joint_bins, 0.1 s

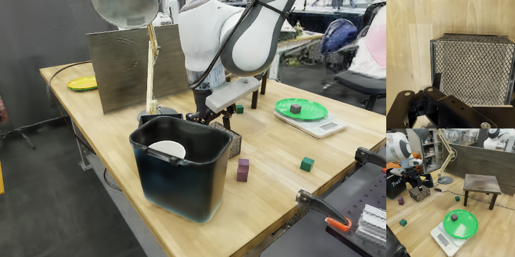R joints 2 27 17 -131 -36 148 49, 473 153 59, -1 -19 -98, 2 98 -19, 87. Camera 24 560 428, 70 -52 -50, -60 -80 -2

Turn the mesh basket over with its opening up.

128 128 127 127 128 129 128 255
